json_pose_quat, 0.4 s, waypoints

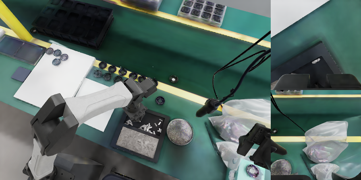R 340 -303 227, 74 1 -67, 1 -100 0, 73. L 332 56 15, 0 0 -100, 87 -49 0, 3. Camera 151 -3 762, 38 16 -91, 38 -93 0
{"right": {"position": [0.340, -0.303, 0.227], "rotation": [0.004, -0.913, -0.004, -0.408], "gripper": 0.073}, "left": {"position": [0.332, 0.056, 0.015], "rotation": [0.001, 0.864, 0.503, 0.001], "gripper": 0.003}}

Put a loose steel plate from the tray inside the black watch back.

{"right": {"rotation": [0.004, -0.913, -0.004, -0.407], "gripper": 0.074}, "left": {"position": [0.334, 0.055, 0.055], "rotation": [-0.011, 0.893, 0.450, 0.024], "gripper": 0.000}}
